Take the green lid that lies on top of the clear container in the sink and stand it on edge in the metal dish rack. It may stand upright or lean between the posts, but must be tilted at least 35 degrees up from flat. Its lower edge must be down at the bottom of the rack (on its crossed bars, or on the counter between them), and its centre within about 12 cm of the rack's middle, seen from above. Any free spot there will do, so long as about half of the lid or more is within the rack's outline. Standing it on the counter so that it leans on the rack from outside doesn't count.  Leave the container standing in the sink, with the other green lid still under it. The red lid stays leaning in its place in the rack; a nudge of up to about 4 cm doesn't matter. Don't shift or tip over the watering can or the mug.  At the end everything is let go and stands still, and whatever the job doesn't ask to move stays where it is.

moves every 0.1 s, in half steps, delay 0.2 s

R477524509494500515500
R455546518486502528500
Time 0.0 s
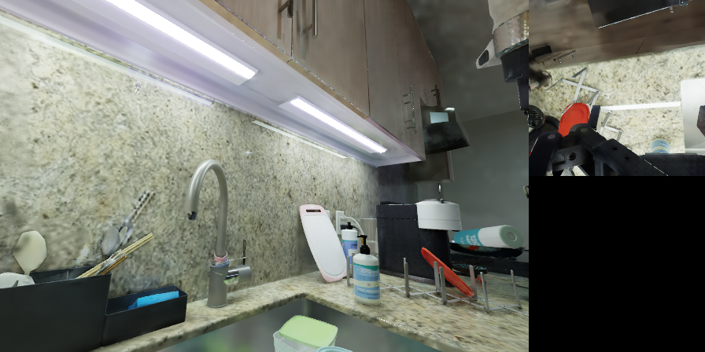C490 R628462345517597516415523453088e679408231

R419584533475506549493
R395610544467508562493
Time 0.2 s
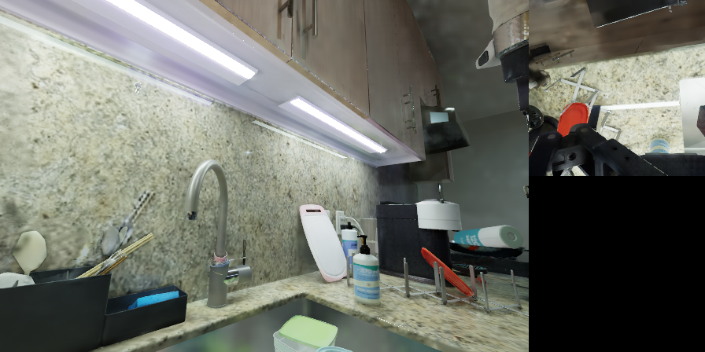C490 R626464346513598515414518453088e679407233

R380626551462512567490
R375632555462518565500
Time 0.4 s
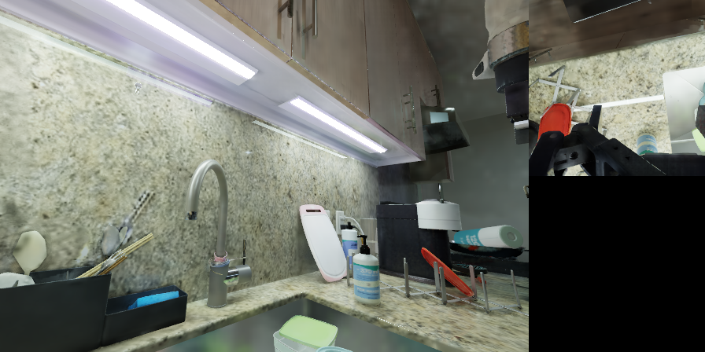C490 R619471348498600508411502454080e678405238

R375632557465524562492
R374630559467530558500
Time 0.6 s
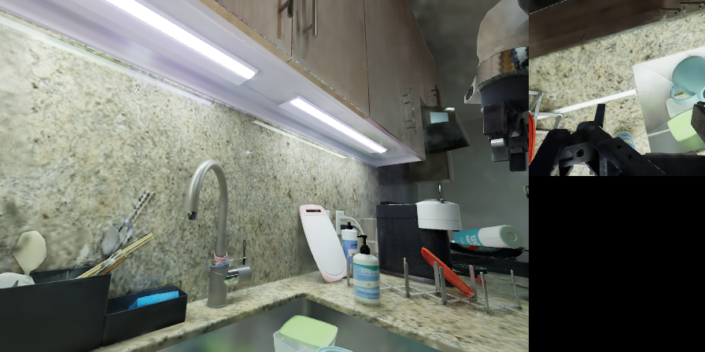C490 R610481352480598498411481459075e677402246

R374628559470534552492
R376628561473540549500
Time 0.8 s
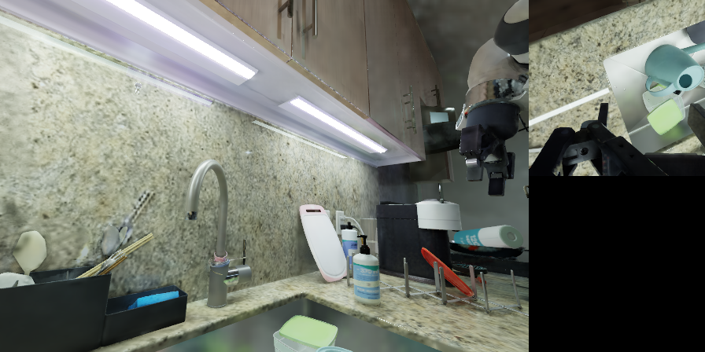C490 R600491355464593491413463468071e674399255

R380630564477544545493
R385632566482548540500
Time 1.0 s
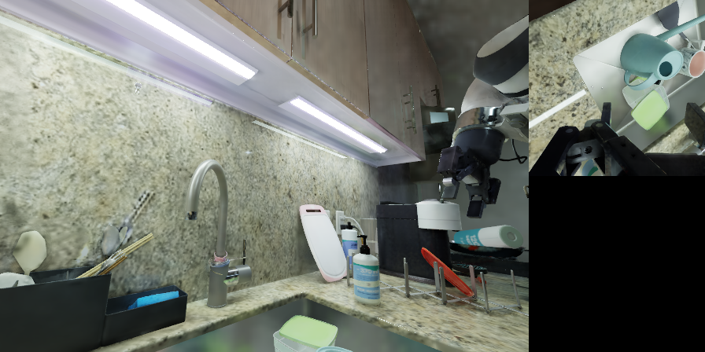C490 R591499359450586488417448481066e668397265

R422600553490534525500
R427598556497534520495
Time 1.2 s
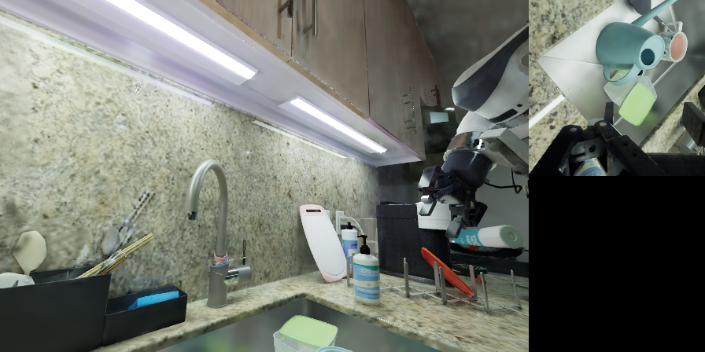C490 R581509362437577490423437495063e660396274

R449562549502526512495
R436572555504534517500
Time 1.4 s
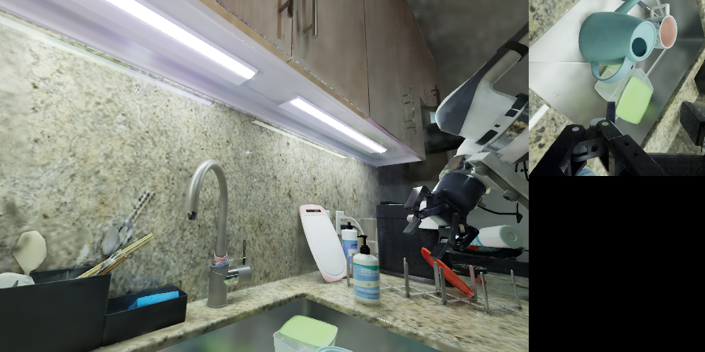C490 R576517364433574493426433504061e652396281

R451556546502526512500
R438578550506532515500
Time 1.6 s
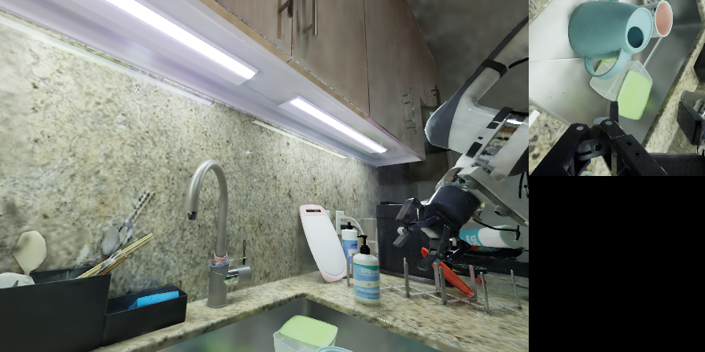C490 R572521367429570498430430510058e645397284

R452568542507526509500
R437590546510532512500
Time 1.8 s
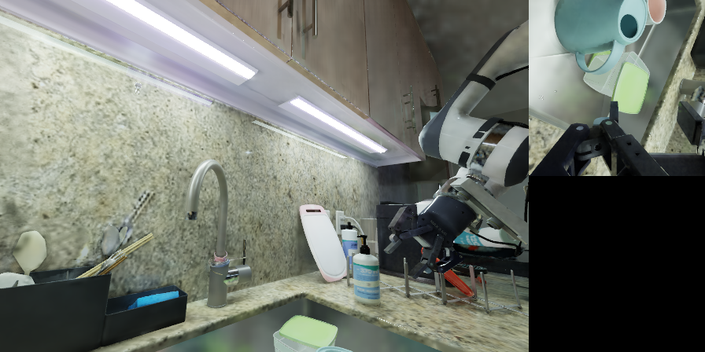C490 R568526369426567504434426515058e639399287

R451572535509524505500
R448582539511528506493
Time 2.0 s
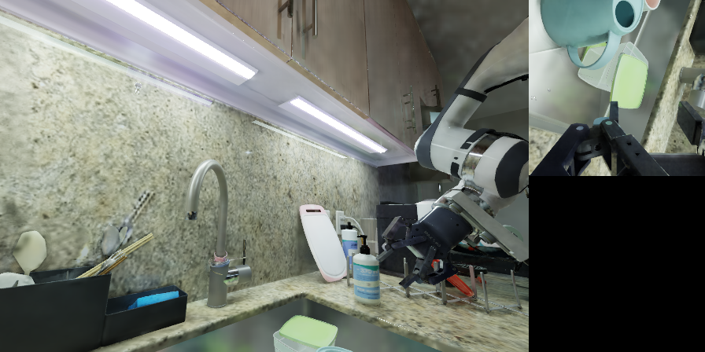C490 R564531372424564511438424520058e632401290

R446590541514532504493
R450582539516530504494
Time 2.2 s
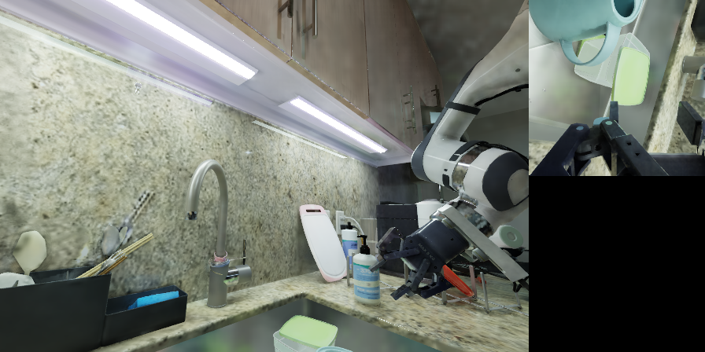C490 R561537373424563517441422523056e626404293

R457576532514524502500
R470550524510514499500
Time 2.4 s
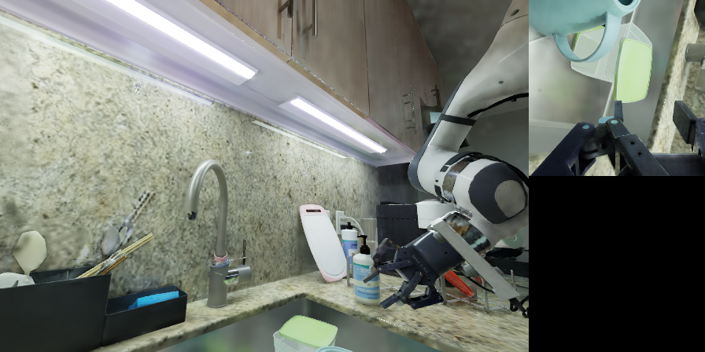C490 R557543376425560527445420526051e620407295

R481524521508508501500
R489504519506504501500
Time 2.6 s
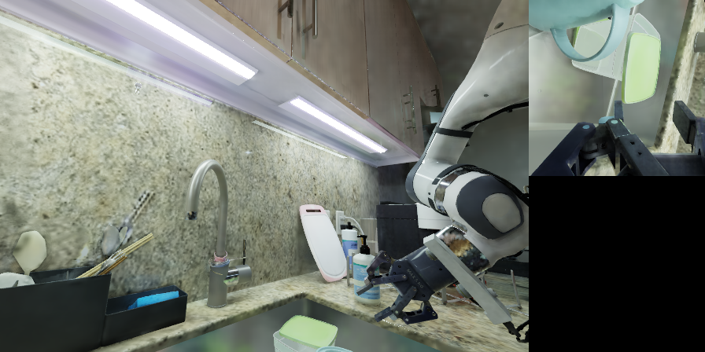C490 R555548376427560531446420527050e615410296

R492494515506502503500
R494492511506500503500
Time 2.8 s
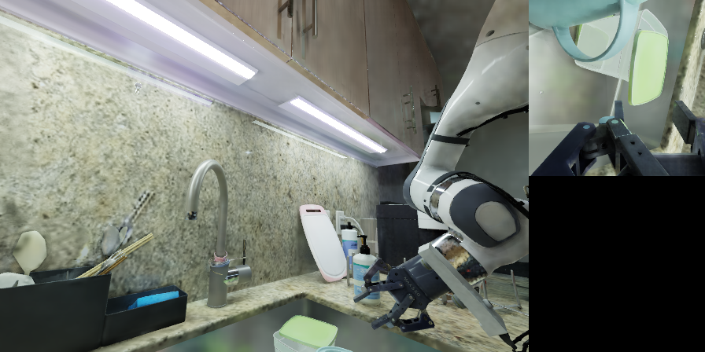C490 R554550377427561532446420527050e613412297

R495494509
R497494506
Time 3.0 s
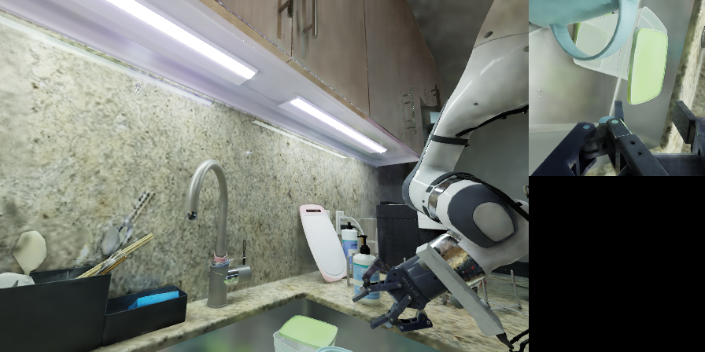C490 R554550378427560533446420527050e612412297

R497496504
hold
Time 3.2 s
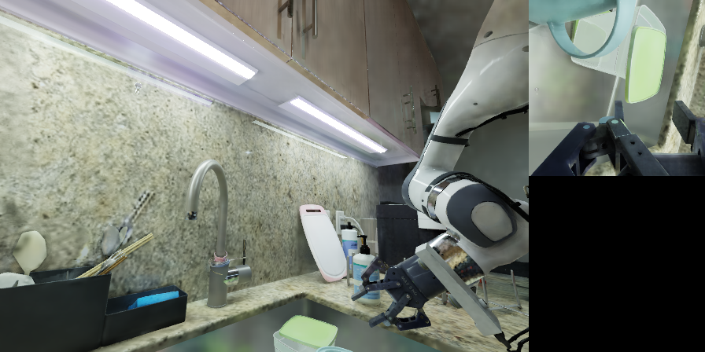C490 R554549378427560534446420526050e612412297

hold
hold
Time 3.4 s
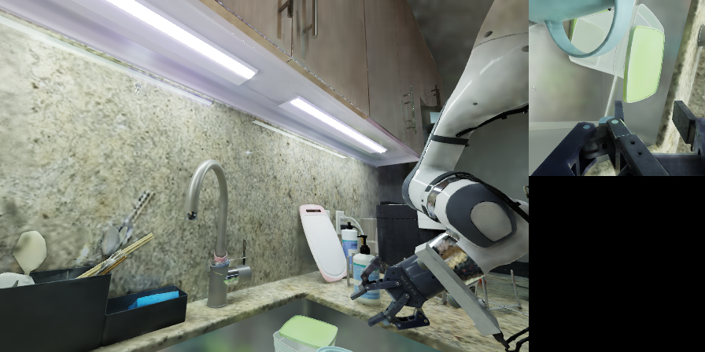C490 R554549378427559534447419525050e612412297

hold
hold
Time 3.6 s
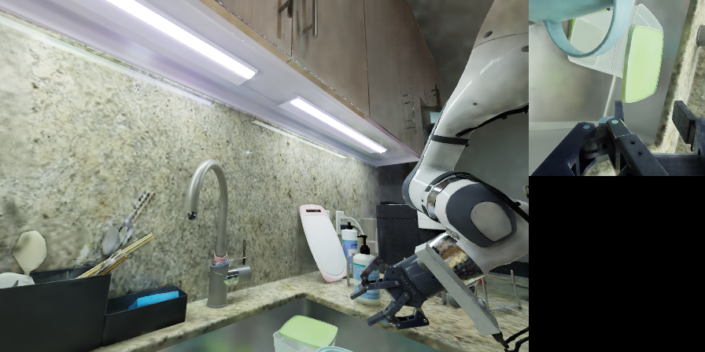C490 R554549379427559534447419525050e613412297

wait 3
R488516512
R476530525
R466544540
R459554549
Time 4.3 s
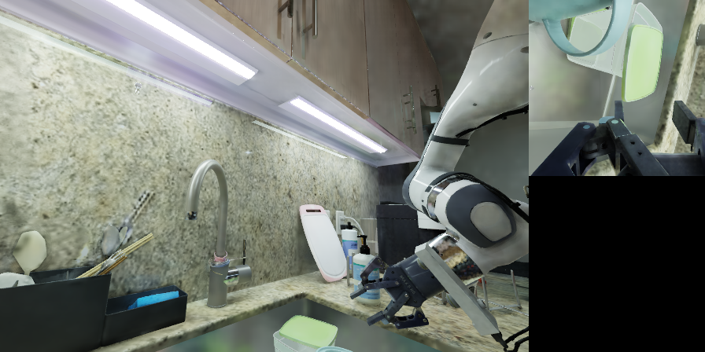C490 R553549380426558534447419525050e612413298

R455562544
R454562536
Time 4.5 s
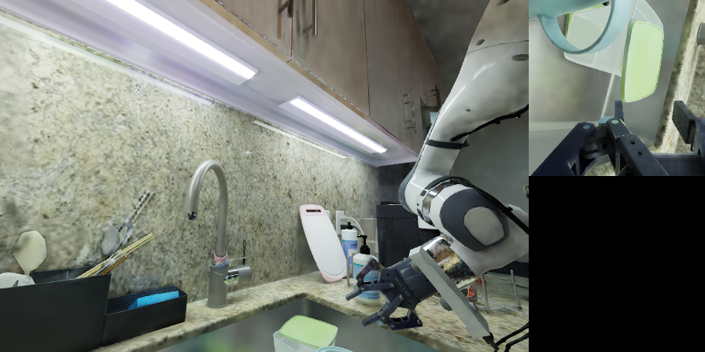C490 R551552382426558534447419524050e609416300

R458556526
R467544520494504499500
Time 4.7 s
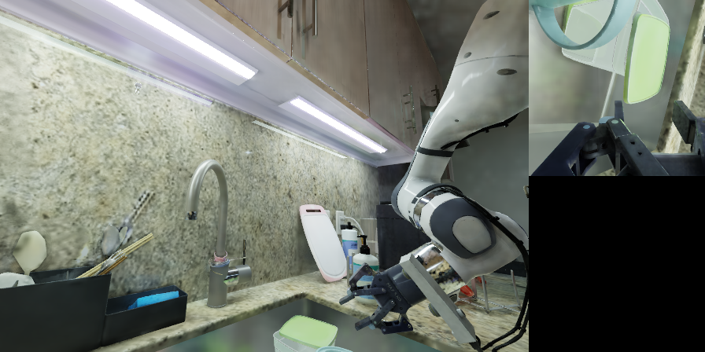C490 R548556385426558534447419523050e605420302

R471532516494504501500
R475524517496504501500
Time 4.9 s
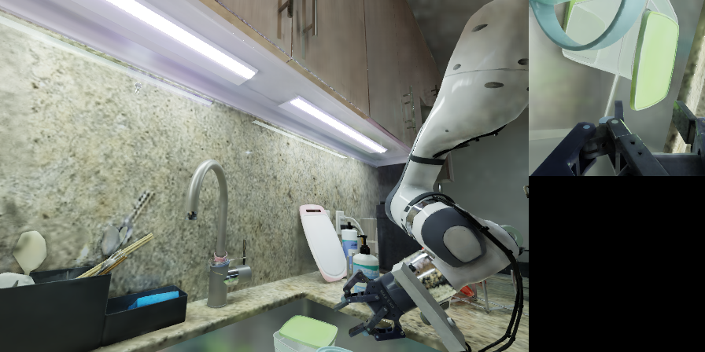C490 R545560386426558534446419523050e603423303

R478518515
R478516513
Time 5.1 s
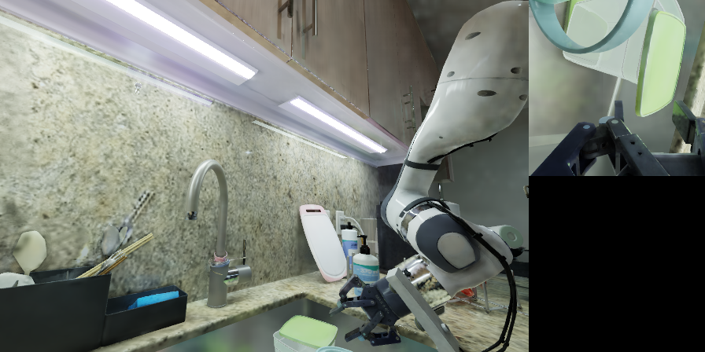C490 R544561387426558534446419523050e601425304

R482514510494502501500
R483514508494502501500
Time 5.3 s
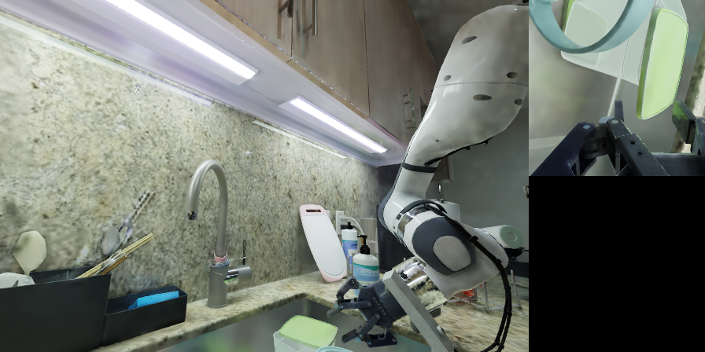C490 R543562388426558534446419523050e600426304

R485514508494504501500
R485514508494504499500
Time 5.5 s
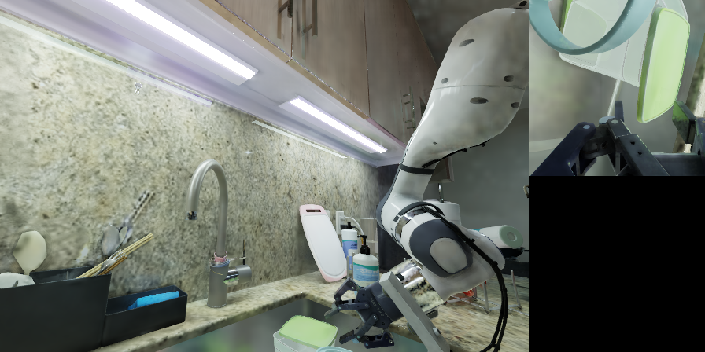C490 R542563388426558534447419523050e599427305

R487510506494504499500
R489508505494504499500
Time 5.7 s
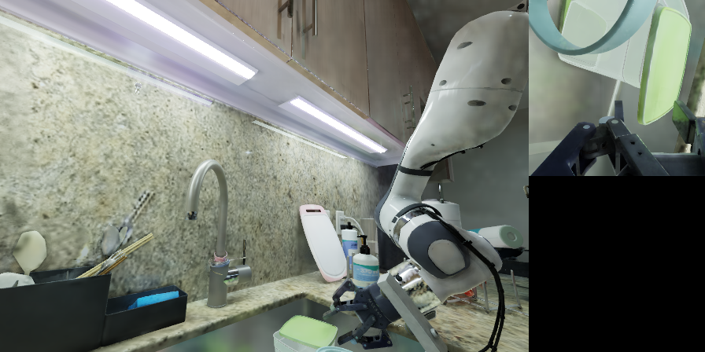C490 R541564389426558534447419523050e599428305

R493506503494504499500
R495506503494504499500
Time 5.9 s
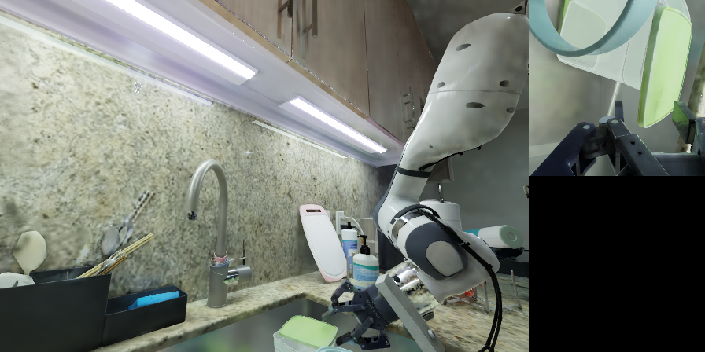C490 R540564389426558534447419523050e599429305

R498504502494504499500
R498504502494504499500
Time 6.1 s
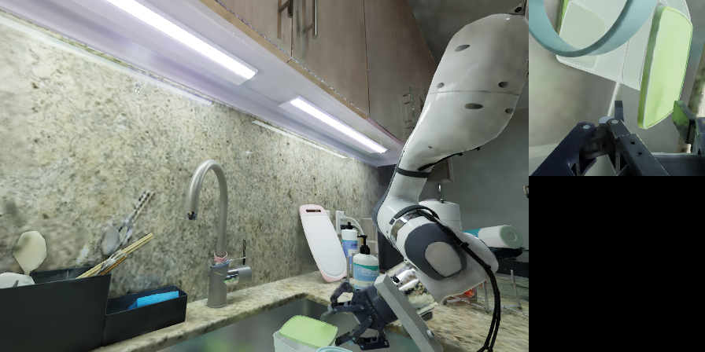C490 R540564389426558534447419523050e598429305

R498504502
R500504500
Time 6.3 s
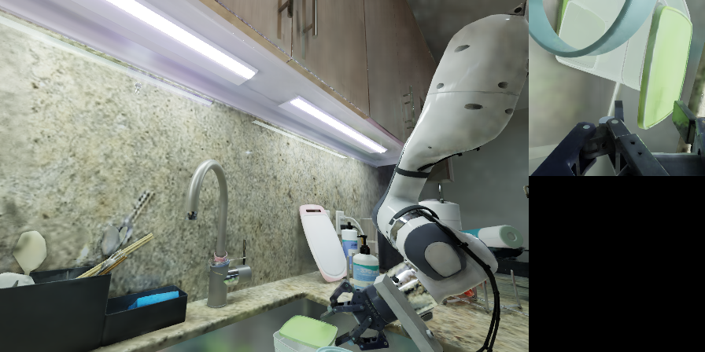C490 R540564389426558534447418524050e598429305

hold
hold
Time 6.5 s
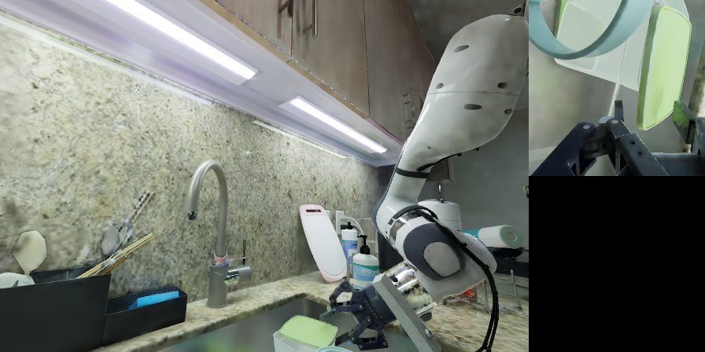C490 R539564389426558534448419525050e598429305

hold
hold
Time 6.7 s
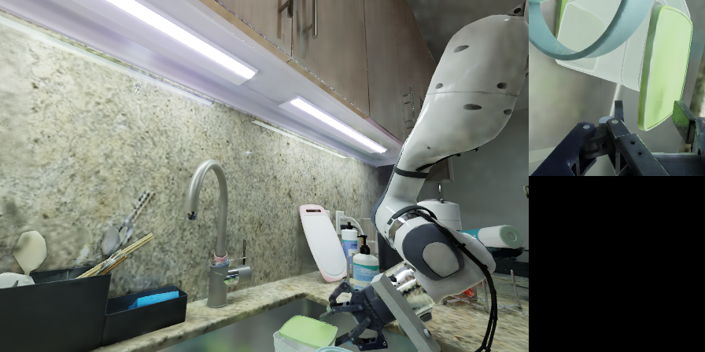C490 R539565389427559534447419526050e598429305

hold
hold
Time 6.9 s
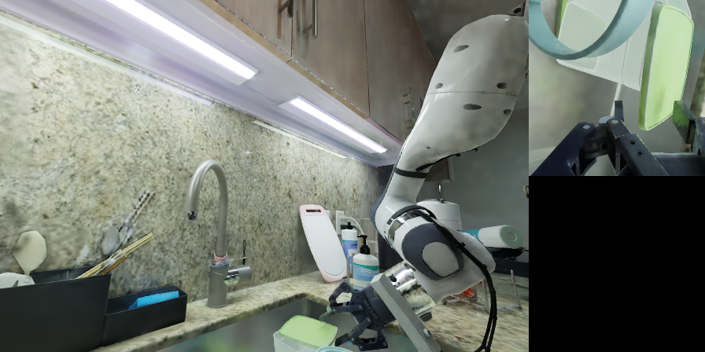C490 R540565389427559534447419526050e598429305

R500500498500498500477
R500500498500498500477
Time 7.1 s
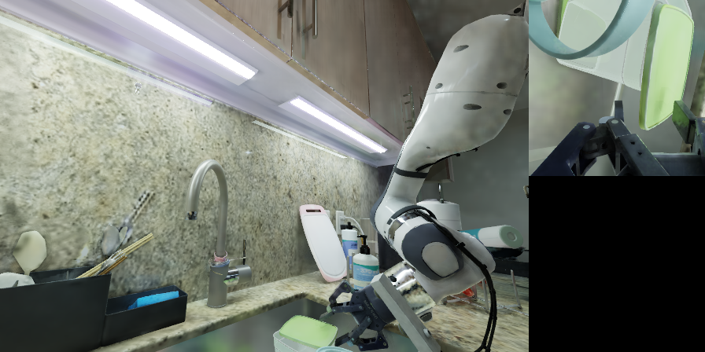C490 R540565389427559534447419526050e598429305

R500500498500498500480
R500500498500498500490
